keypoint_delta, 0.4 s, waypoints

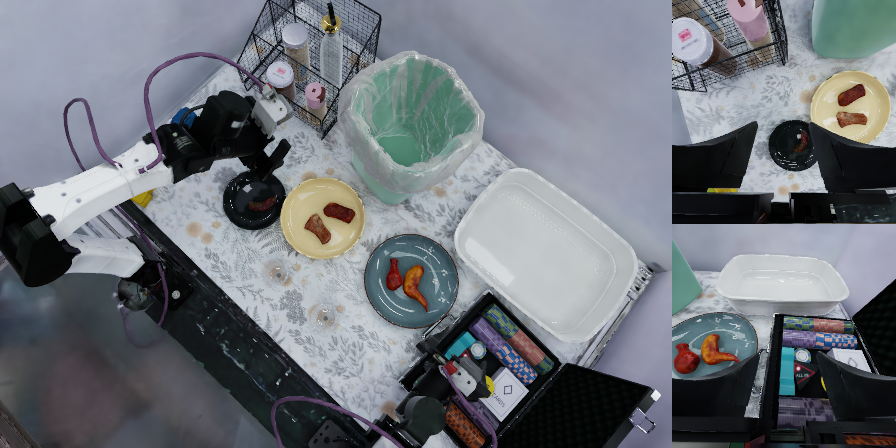R 261 874 -42, 71 16 69, 71 -11 -70, 91. L -143 812 373, 54 71 45, 60 4 -80, 79. Camera 963, 0 97 24, 100 0 0

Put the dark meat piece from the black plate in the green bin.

R500500500500499500500499500 L466518456475528428506531471
